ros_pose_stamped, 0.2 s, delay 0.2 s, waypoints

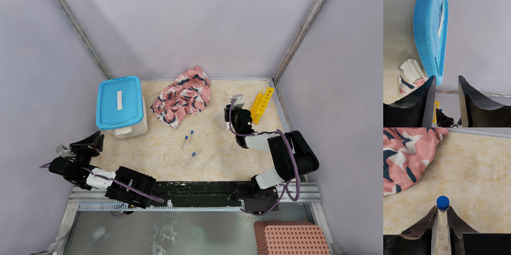R 409 -193 131, 96 21 -20, 21 -98 -2, 11. L 216 423 215, 100 4 -7, 7 -1 100, 28. Camera -108 -23 859, 48 3 -87, 0 -100 -3
right_pose: {position: {x: 0.4085, y: -0.1935, z: 0.1314}, orientation: {x: -0.769, y: -0.074, z: -0.630, w: 0.073}}
right_gripper: {position: 0.0107}
left_pose: {position: {x: 0.2160, y: 0.4225, z: 0.2152}, orientation: {x: 0.508, y: 0.526, z: 0.496, w: 0.469}}
left_gripper: {position: 0.0278}

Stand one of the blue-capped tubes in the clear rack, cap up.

right_pose: {position: {x: 0.4312, y: -0.1869, z: 0.1279}, orientation: {x: -0.759, y: -0.091, z: -0.639, w: 0.081}}
right_gripper: {position: 0.0000}
left_pose: {position: {x: 0.2160, y: 0.4225, z: 0.2153}, orientation: {x: 0.503, y: 0.527, z: 0.494, w: 0.474}}
left_gripper: {position: 0.0287}
